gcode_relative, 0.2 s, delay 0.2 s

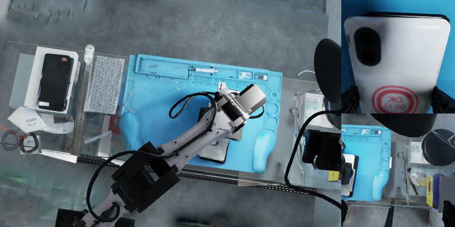R 279 -268 322, 48 2 -88, 4 -100 0, 94. L 317 -62 36, 3 1 -100, -7 -100 -1, 72. Camera 135 42 1142, 18 3 -98, 14 -99 0

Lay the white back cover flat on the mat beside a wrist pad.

T2 G91 G1 X4.0 Y26.9 Z1.3 A-0.1 B0.3 C0.9 S66.4
